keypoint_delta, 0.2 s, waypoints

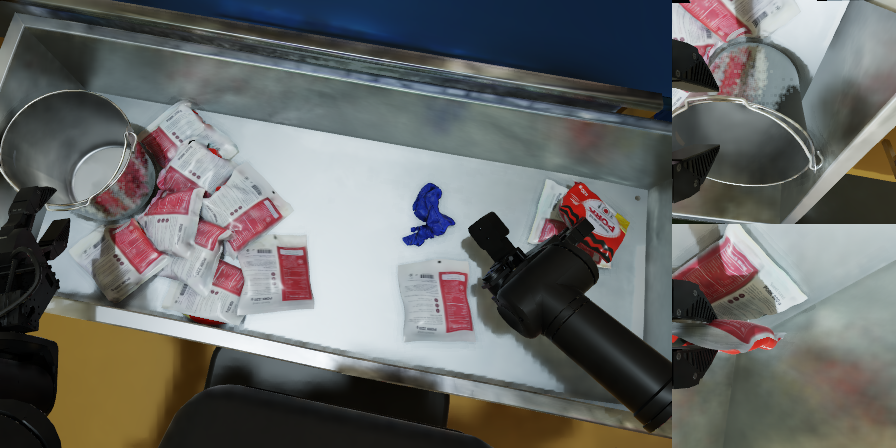R 451 874 211, 70 50 52, 40 -87 30, 20. L -455 749 214, -11 70 71, -10 -72 69, 51. Camera 991, 0 97 24, 100 0 0

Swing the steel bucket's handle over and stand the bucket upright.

R502533500495512496505490504 L499521517496502496498496503
